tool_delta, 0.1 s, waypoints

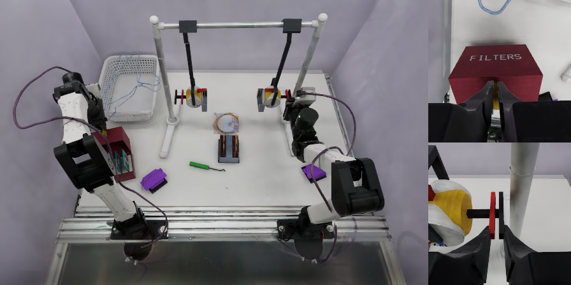R 298 766 623, 0 6 100, 100 -2 0, 17. L -421 796 524, -6 94 32, 97 -3 26, 8. Camera 956, 0 87 50, 100 0 0

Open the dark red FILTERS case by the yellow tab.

R500500500500499499483 L501494507504494498498
